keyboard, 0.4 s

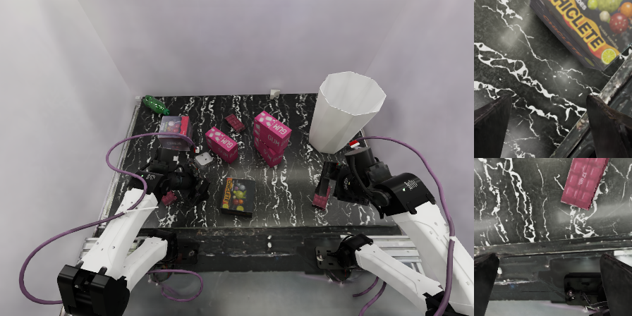R 283 653 263, -7 86 51, 97 17 -16, 92. L -142 714 303, 58 74 33, 61 -13 -78, 70. Camera 850, -2 86 51, 100 2 0

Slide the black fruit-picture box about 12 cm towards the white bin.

L> d14 f10 i3 e16 l3 x1
